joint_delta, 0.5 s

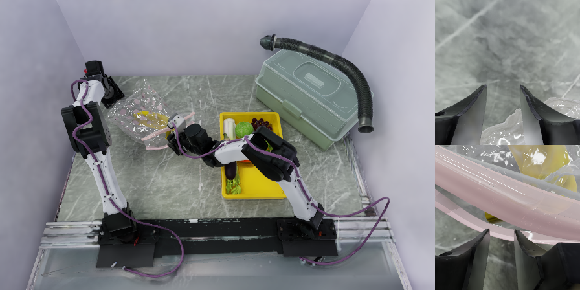R joints 55 128 73 35 -1 0, 343 177 46, 53 77 -34, 82 -57 -1, 30. L joints 14 133 109 -34 2 -23, 542 419 53, 54 9 -83, 52 -82 25, 40. Camera -206 22 942, 51 -2 -86, -2 -100 1

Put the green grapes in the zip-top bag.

R497282359402492496520 L500500500499500500501
